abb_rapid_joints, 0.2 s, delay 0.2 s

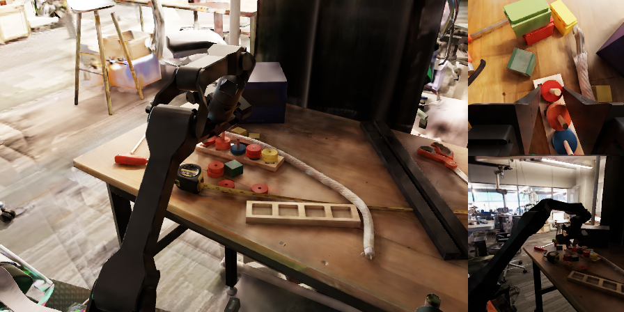R joints 9 139 132 -67 -24 -62, 514 150 33, 19 44 -88, 96 -28 7, 33. Camera -299 -334 519, 77 40 -50, 46 -89 0
MoveAbsJ [8.9,138.9,132.0,-67.2,-24.0,-62.4], vmax, fine, tool0;
g_MoveTo 32.8;

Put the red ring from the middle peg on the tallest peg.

MoveAbsJ [8.8,139.6,132.7,-67.7,-24.3,-63.4], vmax, fine, tool0;
g_MoveTo 26.6;
